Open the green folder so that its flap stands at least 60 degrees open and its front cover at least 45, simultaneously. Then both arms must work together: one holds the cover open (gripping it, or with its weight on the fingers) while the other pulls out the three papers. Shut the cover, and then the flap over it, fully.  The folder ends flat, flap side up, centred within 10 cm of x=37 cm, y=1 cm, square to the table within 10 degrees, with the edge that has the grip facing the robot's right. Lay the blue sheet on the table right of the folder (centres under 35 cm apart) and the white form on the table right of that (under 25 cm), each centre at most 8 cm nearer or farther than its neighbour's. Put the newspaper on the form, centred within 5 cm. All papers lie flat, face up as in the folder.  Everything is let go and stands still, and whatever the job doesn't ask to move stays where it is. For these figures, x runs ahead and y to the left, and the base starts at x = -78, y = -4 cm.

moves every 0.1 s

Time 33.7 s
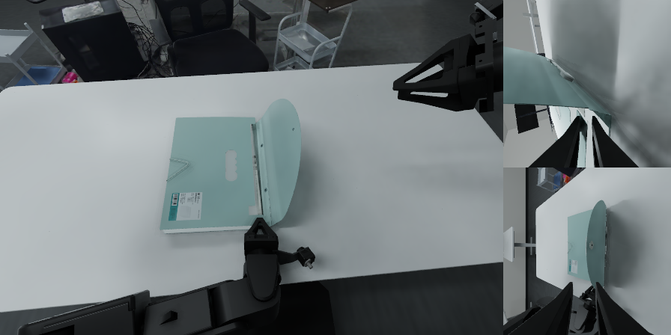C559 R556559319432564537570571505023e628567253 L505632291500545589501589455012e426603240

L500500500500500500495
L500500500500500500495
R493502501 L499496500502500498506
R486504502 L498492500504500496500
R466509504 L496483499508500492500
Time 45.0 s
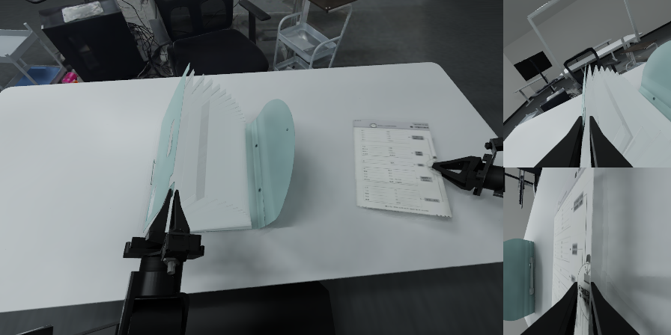C559 R622630326436552556558581491013e624580232 L468584289498495600588546504007e399589229

R495512493497499500500
R498507496
R500503498
hold
hold
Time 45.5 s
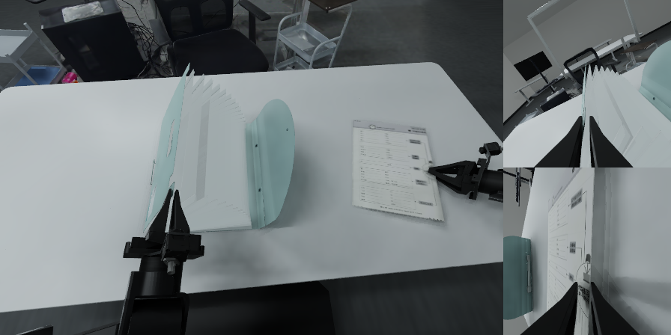C559 R621633325435553555558581490013e624580232 L468584289498495600588546504007e399589229

hold
hold
R507499499
R515499498
R524494497
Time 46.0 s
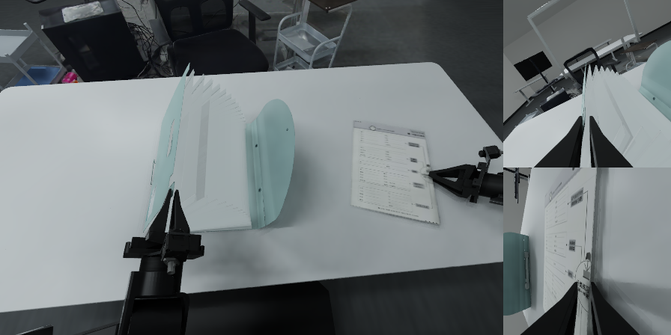C559 R622634323434553553558581490013e624580232 L468584289498495600588546504007e399589229

R530487500
R525472500
R515459503501503500500
R489449505504498498511e516481476
R472452503504496497511e514482475
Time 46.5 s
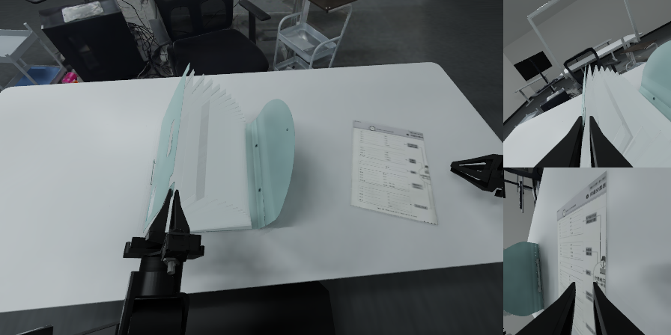C559 R627622323437554555556581485020e629575228 L468584289498495600588546504007e399589229

R451453502502493496506
R439452505503493498500
R434448505505492498500
R436447505505493498500
R437449503504493498500
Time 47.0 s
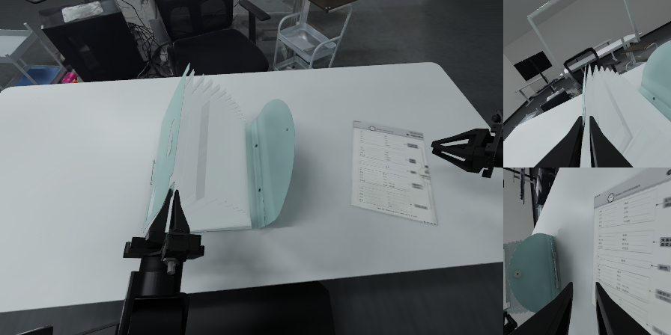C559 R602604325435556552559580487023e630572223 L468584289498495600588546504007e399589229

R437450502504492498500
R436450503504492498500
R437446506506493498500e494506527
R436448504506493498500e491508533
R433451503505494500500
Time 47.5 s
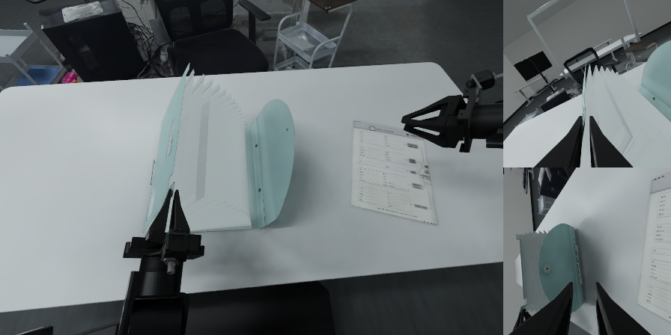C559 R574585328434558548562578489023e628574234 L468584289498495600588546504007e399589229

R431455502504493499500
R431457502505493499500
R428467500505493499500
R427477498504493499500
R425489496503492500500
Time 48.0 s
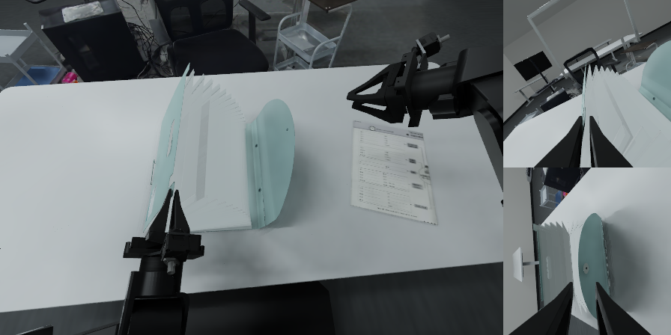C559 R543573330433559545564576495023e617578258 L468584289498495600588546504007e399589229

R426496497503493500500
R429509495501493500500
R431514495501493500500
R436520497500495499500e449519522
R437524500499496498500e447518518
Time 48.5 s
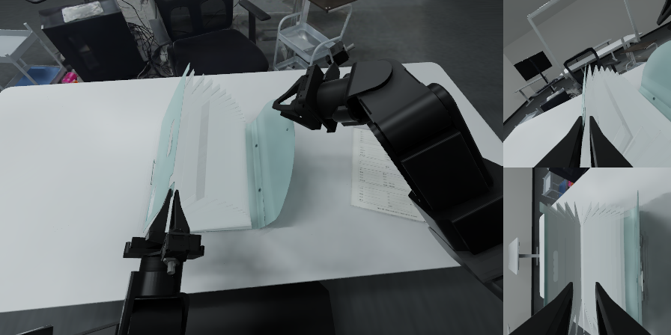C559 R509580329431559542566575502023e596585274 L468584289498495600588546504007e399589229

R438523497498496500500
R446523499498497499500
R465517500
R477512500499498499500
R492505501
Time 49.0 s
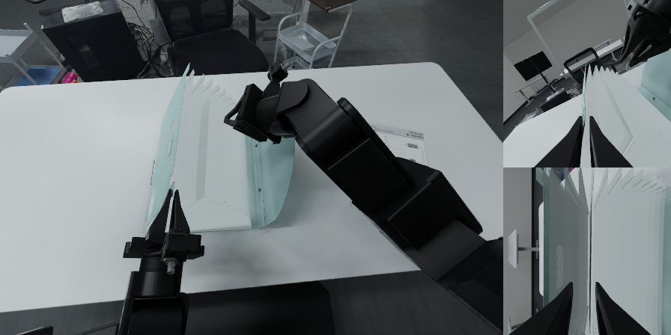C559 R489588329430560537566575504023e579590278 L468584289498495600588546504007e399589229

R499503502
hold
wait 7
R497505500
R494511500500501499500
R485525498499500498500
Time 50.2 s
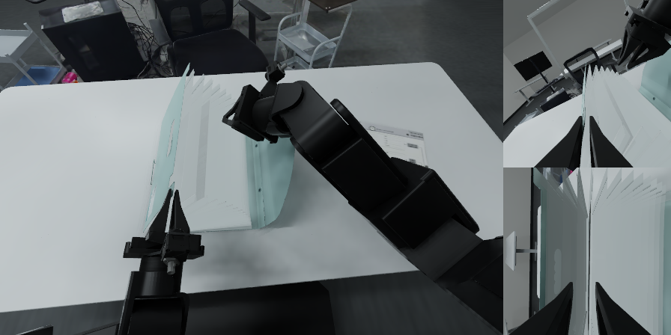C559 R488589330431560539567574505023e578590278 L468584289498495600588546504007e399589229

R478535495498499497500
R474541492496500497500
R473538493497500499500
R476528494
R483523494497500499500
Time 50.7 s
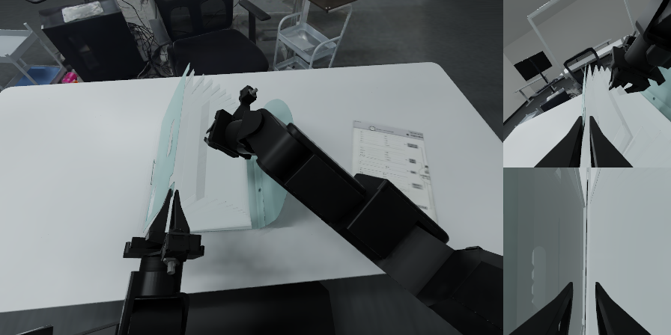C559 R475603329431561539568573505023e568594275 L468584289498495600588546504007e399589229

R488513496
R489508496
R494506496
R498505496
R501504497
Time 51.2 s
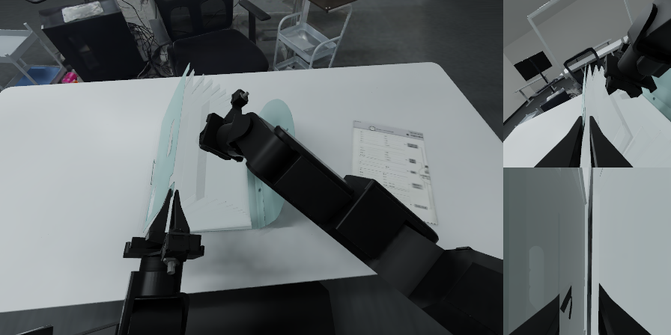C559 R471604329431562538568573505023e565595275 L468584289498495600588546504007e399589229

R501504497
R501504497
R501504497
R501503498499500499477
R501501499500500499477
R501500500500500500490
hold
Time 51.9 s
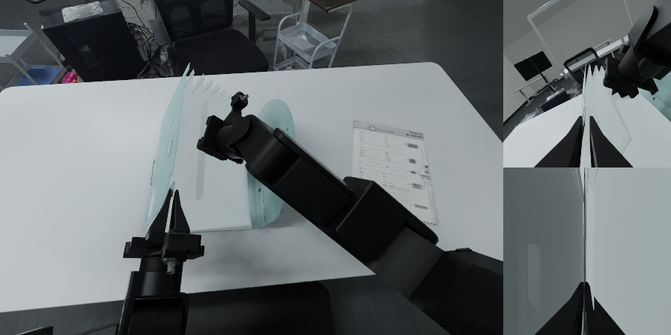C559 R471605328432562538569573504001e565595274 L468584289498495600588546504007e399589229

hold
hold
R506494500
R511488501
R523477503
R533469505
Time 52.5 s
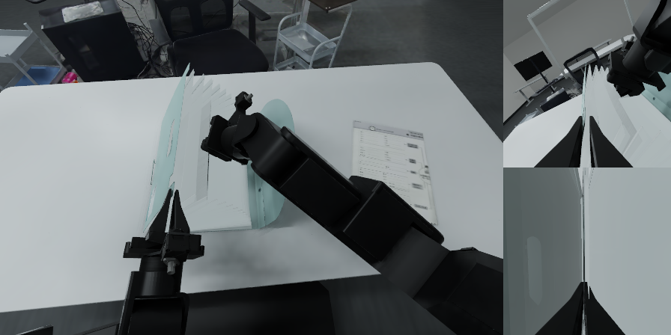C559 R476603326432564535569572503001e569594275 L468584289498495600588546504007e399589229

R545454511503501501500
R552446512504502501500
R555442511505502501500
R554442508504501501500
R551445508504501501500
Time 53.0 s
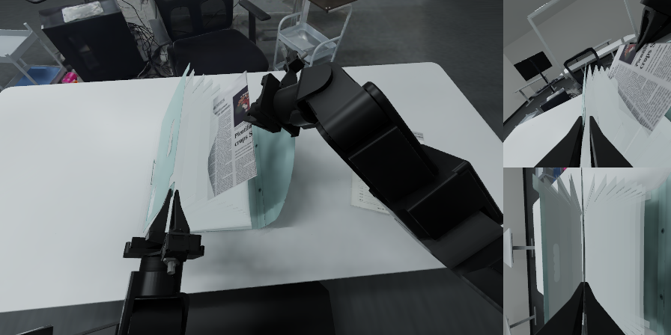C559 R500582329432564535569572502001e586584281 L468584289498495600588546504007e399589229

R546447508504501501500e532474510
R532459505504500501500e521482506
R520470505505501501500
R510484501
R505488501
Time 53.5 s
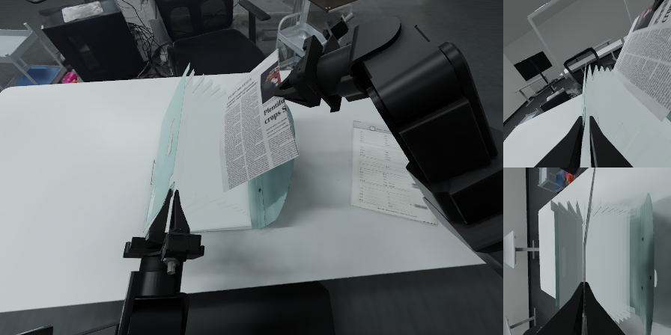C559 R511570330432564537569572503001e595577283 L468584289498495600588546504007e399589229

R502491501
R502492501
R502491501
R502492501
R501493501
R501497501
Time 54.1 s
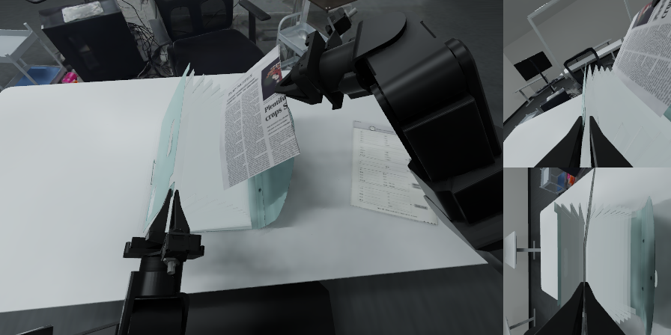C559 R511568331432563538569572504001e595577284 L468584289498495600588546504007e399589229

R500498500
hold
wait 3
R508499500
R515498499500501501500
R535496498500505502500
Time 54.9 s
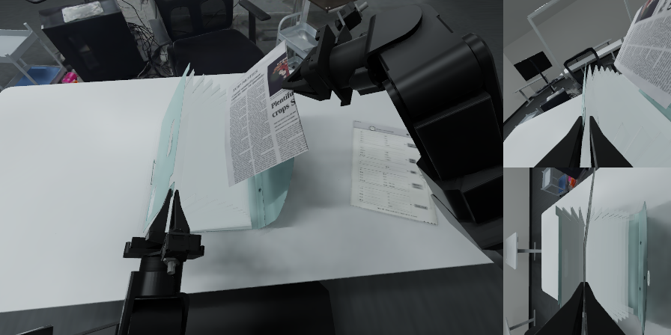C559 R514566331432562539569573504001e597576283 L468584289498495600588546504007e399589229

R548496495499506503500
R562498493499508503500
R566496494499508504500
R568495493500508504500
R568495495500510504500
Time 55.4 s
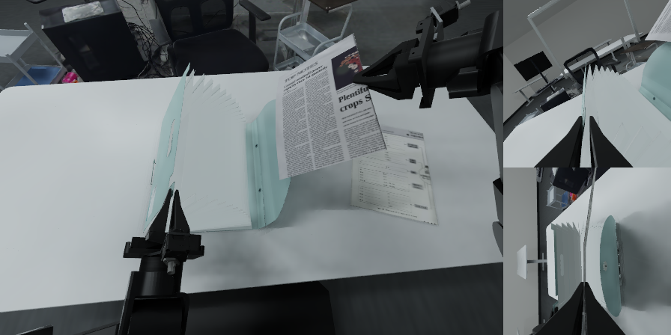C559 R546561328432556547563578497001e616577261 L468584289498495600588546504007e399589229

R568500495499510504500
R568504496499509504500
R569521498497508503500
R568534501496507502500
R560550502495506502500e511498449
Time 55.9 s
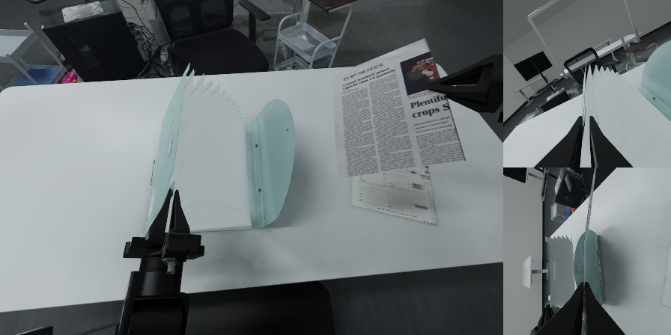C559 R576565326434551555559581496001e624579237 L468584289498495600588546504007e399589229

R556558503495505502500e508496457
R555566501493504500500
R553566503493504502500
R551566502494504502500
R551567501494504502500
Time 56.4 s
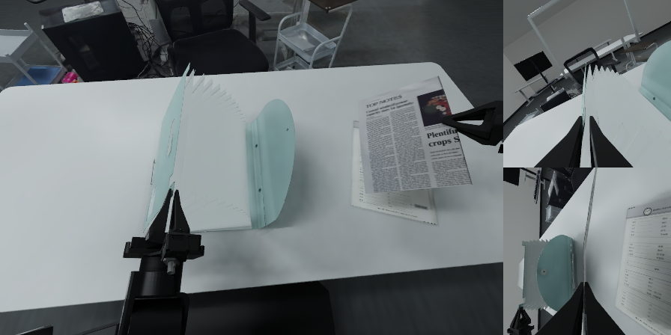C559 R597586328434551555560580496001e626578225 L468584289498495600588546504007e399589229

R537568498494504503500e498502495
R524567497494504502500e496504498
R507565492493502502500
R500560493494502502500
R502557492494501502500
